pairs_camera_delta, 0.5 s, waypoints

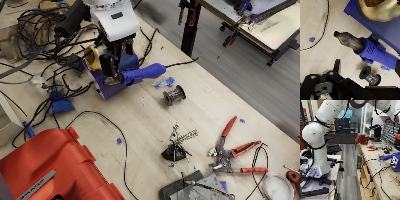R -71 -92 574, 7 51 86, 31 -83 47, 88. Camera 653, -1 -46 -89

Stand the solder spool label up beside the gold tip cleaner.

position x=+128 y=+18 z=+27 rotation rx=+11.7 ry=-35.3 rz=-14.9
